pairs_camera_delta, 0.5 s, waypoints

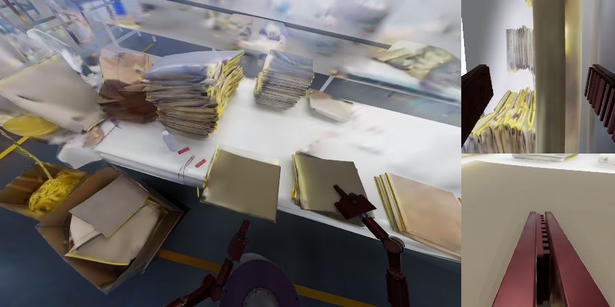R 629 203 766, -26 -69 68, 96 -18 19, 0. L 82 367 682, 49 -73 47, -11 49 87, 60. Base. Camera 817, 9 -49 -87

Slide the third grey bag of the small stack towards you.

R: position x=-11 y=+36 z=-24 rotation rx=-0.5 ry=-0.1 rz=-0.2 | L: position x=+134 y=+29 z=-14 rotation rx=-0.4 ry=+0.9 rz=+0.2 grip=-1
